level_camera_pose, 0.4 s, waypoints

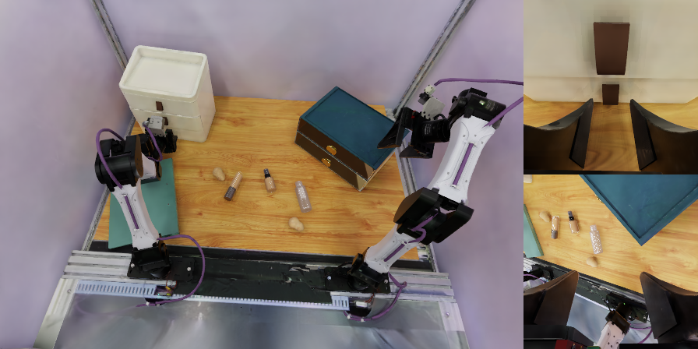R 392 647 475, -42 77 47, 88 48 1, 85. L -346 905 707, 16 20 97, 99 -1 -16, 46. Camera 949, 2 86 51, 100 -3 0
R598662369458577547588548501085 L414726427516520597599499484046

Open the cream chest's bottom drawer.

R598662369457577547588548501085 L413726428515519597599500485001
